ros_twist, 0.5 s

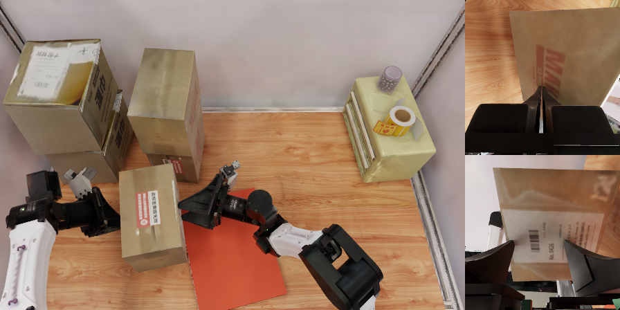R 317 118 185, 24 97 5, 4 4 -100, 88. L 289 270 174, 41 -57 -71, 13 -74 66, 0. Camera -6 -5 1027, 49 1 -87, 0 -100 -1

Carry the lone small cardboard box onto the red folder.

right_twist: {linear: {x: -0.032, y: -0.097, z: -0.009}, angular: {x: -0.04, y: 0.01, z: 0.27}}
right_gripper: {position: 0.088}
left_twist: {linear: {x: -0.027, y: -0.077, z: -0.007}, angular: {x: -0.12, y: 0.09, z: 0.14}}
left_gripper: {position: 0.000}
